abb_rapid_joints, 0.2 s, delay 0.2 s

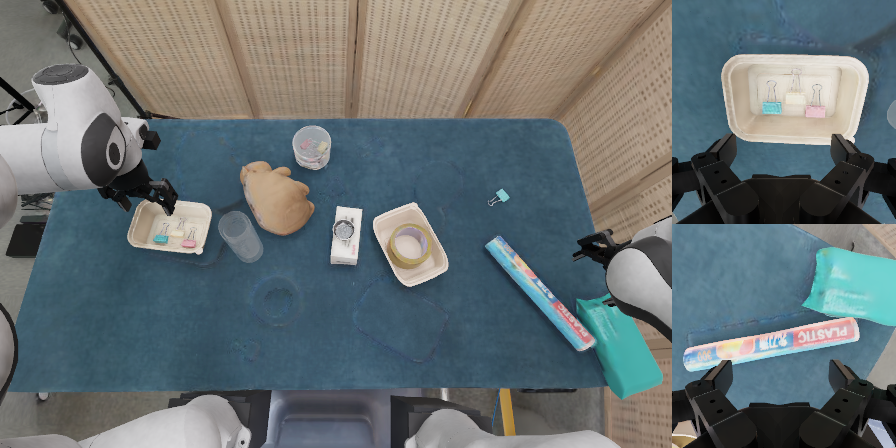R joints 23 -26 -62 -152 -32 134 5, 324 -493 174, 0 0 -100, -89 -46 0, 85. L joints 24 6 -6 -135 9 130 -31, 435 410 142, -20 4 -98, -4 -100 -4, 85. Camera 139 -8 856, 37 2 -93, 5 -100 0
T_ROB_R: MoveAbsJ [22.5,-25.7,-61.8,-151.8,-32.4,134.0,5.0], vmax, fine, tool0;
T_ROB_R: g_MoveTo 84.9;
T_ROB_L: MoveAbsJ [24.3,5.6,-6.4,-134.7,8.7,129.7,-31.3], vmax, fine, tool0;
T_ROB_L: g_MoveTo 84.5;

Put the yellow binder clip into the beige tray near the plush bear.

T_ROB_R: g_MoveTo 85.0;
T_ROB_L: MoveAbsJ [24.5,4.4,-6.8,-135.7,6.2,128.6,-28.3], vmax, fine, tool0;
T_ROB_L: g_MoveTo 84.7;
